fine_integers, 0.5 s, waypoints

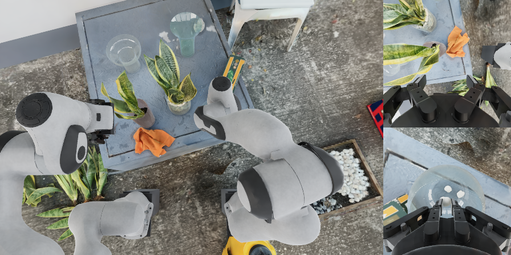R 468 -137 404, 0 0 -100, -65 76 0, 18. L 325 278 721, 20 2 -98, -98 -1 -20, 85. Camera 127 -37 1394, 26 2 -97, -1 -100 -2
46839,-13677,40357,10932,-29447,52,1757,32534,27771,72060,-21185,20907,-1922,8493

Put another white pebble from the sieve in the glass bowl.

46773,-13674,40335,10953,-29422,-114,3257,32533,27769,72059,-21185,20908,-1922,8496
